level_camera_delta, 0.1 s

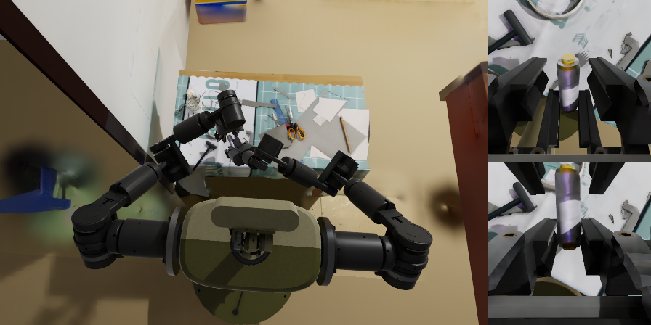R -24 1170 426, -23 85 47, 90 0 44, 20. L -45 1151 464, -1 100 3, 90 0 45, 36. Camera 1257, 1 96 30, 100 -1 0

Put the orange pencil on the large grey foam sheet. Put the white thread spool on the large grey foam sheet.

R508501495500500500480 L499491499500501500502
